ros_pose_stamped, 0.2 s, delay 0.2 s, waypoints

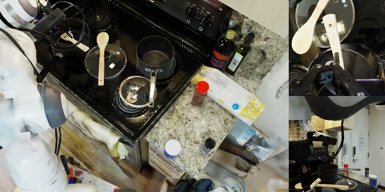R 566 336 168, 15 -30 -94, -84 46 -28, 54. Camera 77 -267 1003, 40 19 -89, 40 -92 -1
pose: {position: {x: 0.5659, y: 0.3361, z: 0.1678}, orientation: {x: 0.492, y: -0.853, z: 0.171, w: 0.009}}
gripper: {position: 0.0539}

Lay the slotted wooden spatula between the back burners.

pose: {position: {x: 0.6024, y: 0.3801, z: 0.1484}, orientation: {x: 0.537, y: -0.816, z: 0.211, w: 0.034}}
gripper: {position: 0.0544}
